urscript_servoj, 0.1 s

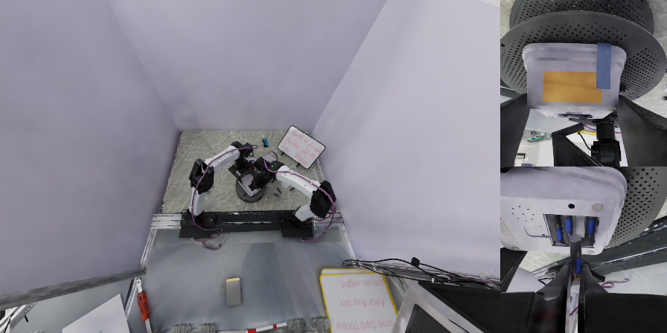R joints 47 87 67 -55 -9 96, 177 -31 139, 6 29 -96, -73 -64 -24, 9. L joints -40 118 102 -76 10 -80, 250 14 118, -15 -11 -98, 64 -77 -1, 85. Camera -160 12 972, 50 -3 -87, 1 -100 3
servoj([0.8120, 1.5163, 1.1640, -0.9633, -0.1506, 1.6668]) # right
rq_move(230) # right
servoj([-0.6937, 2.0608, 1.7733, -1.3347, 0.1757, -1.3896]) # left
rq_move(30) # left

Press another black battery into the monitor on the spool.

servoj([0.8128, 1.5045, 1.1618, -0.9563, -0.1576, 1.6853]) # right
rq_move(255) # right
servoj([-0.6851, 2.1067, 1.7394, -1.3201, 0.1268, -1.3981]) # left
rq_move(139) # left
